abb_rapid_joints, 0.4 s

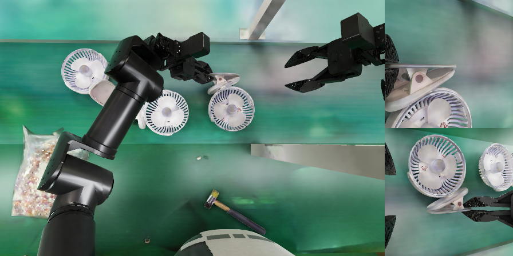R joints -39 -46 32 -100 2 37 88, 465 -195 194, -3 55 -84, 100 -4 -6, 51. L joints -42 19 -43 -67 -4 21 -69, 502 5 59, -4 -69 -72, -100 0 6, 5. Camera 278 92 782, 7 -3 -100, 0 -100 3
T_ROB_R: MoveAbsJ [-38.9,-46.2,32.4,-100.3,2.0,36.6,87.6], vmax, fine, tool0;
T_ROB_R: g_MoveTo 51.1;
T_ROB_L: MoveAbsJ [-41.6,19.1,-43.2,-66.5,-4.4,20.8,-69.1], vmax, fine, tool0;
T_ROB_L: g_MoveTo 5.3;

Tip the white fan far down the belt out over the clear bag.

T_ROB_R: g_MoveTo 52.3;
T_ROB_L: MoveAbsJ [-40.7,27.4,-40.6,-79.6,-1.7,24.3,-75.8], vmax, fine, tool0;
T_ROB_L: g_MoveTo 0.0;
